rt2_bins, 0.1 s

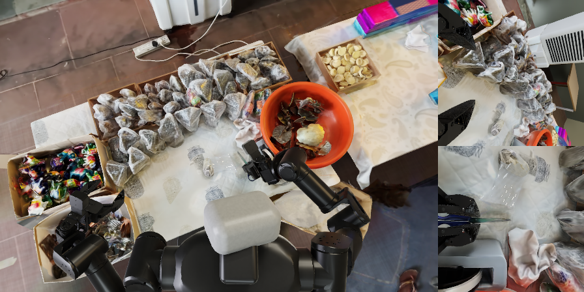R 393 -75 52, 33 24 -91, 58 -82 0, 12. L 265 446 239, 76 -28 -59, -36 -93 -2, 92. Camera 65 37 1381, 30 1 -96, 1 -100 -1

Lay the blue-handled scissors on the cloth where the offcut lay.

0 133 130 125 127 128 125 255 128 128 128 128 128 128 0
